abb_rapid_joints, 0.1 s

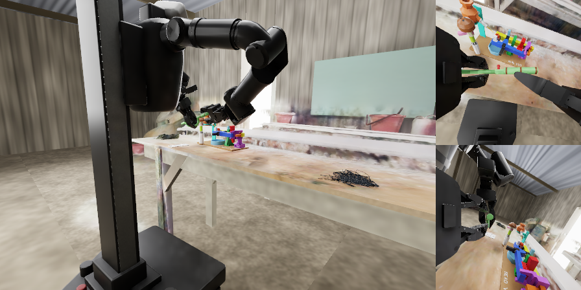R joints -12 -78 61 -131 -103 -4 23, 285 -41 200, 35 93 -12, 37 -26 -89, 36. L joints -81 41 -93 -138 108 69 58, 303 46 139, 40 -26 -88, -92 -17 -36, 12. Camera -577 -840 258, 76 62 -18, 63 -77 0
T_ROB_R: MoveAbsJ [-11.7,-77.9,61.0,-131.3,-102.7,-3.6,22.6], vmax, fine, tool0;
T_ROB_R: g_MoveTo 35.6;
T_ROB_L: MoveAbsJ [-81.0,41.4,-93.2,-137.9,108.0,68.5,57.9], vmax, fine, tool0;
T_ROB_L: g_MoveTo 11.7;

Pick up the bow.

T_ROB_R: MoveAbsJ [-20.1,-77.7,57.2,-127.9,-107.0,13.0,22.7], vmax, fine, tool0;
T_ROB_R: g_MoveTo 36.3;
T_ROB_L: g_MoveTo 0.0;
